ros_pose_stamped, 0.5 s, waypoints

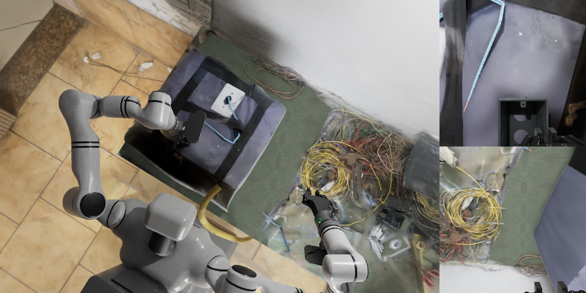R 331 -326 475, 53 25 -81, -25 96 12, 24. L 295 152 405, 1 0 -100, -98 -17 -1, 13. Camera 124 -112 1520, 19 11 -98, 46 -89 -1
right_pose: {position: {x: 0.3305, y: -0.3258, z: 0.4747}, orientation: {x: -0.104, y: 0.947, z: 0.098, w: 0.289}}
right_gripper: {position: 0.0244}
left_pose: {position: {x: 0.2950, y: 0.1524, z: 0.4053}, orientation: {x: -0.766, y: 0.643, z: -0.003, w: 0.002}}
left_gripper: {position: 0.0130}

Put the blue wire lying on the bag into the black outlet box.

right_pose: {position: {x: 0.3632, y: -0.2915, z: 0.4765}, orientation: {x: -0.575, y: 0.780, z: -0.048, w: 0.242}}
right_gripper: {position: 0.0243}
left_pose: {position: {x: 0.2939, y: 0.1543, z: 0.4246}, orientation: {x: -0.766, y: 0.642, z: -0.016, w: -0.010}}
left_gripper: {position: 0.0136}
